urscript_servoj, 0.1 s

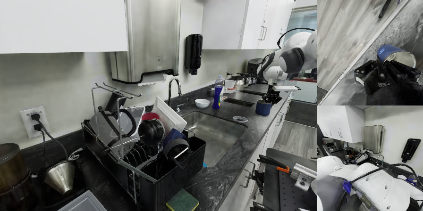R joints -62 67 -26 -56 28 117 -28, 190 -755 57, 0 0 -100, 86 51 0, 7. Camera 257 565 464, 54 -77 -35, -82 -57 0
servoj([-1.0754, 1.1703, -0.4614, -0.9783, 0.4852, 2.0474, -0.4956])
rq_move(235)

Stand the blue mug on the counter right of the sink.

servoj([-1.0734, 1.1718, -0.4604, -0.9825, 0.4838, 2.0510, -0.4960])
rq_move(255)
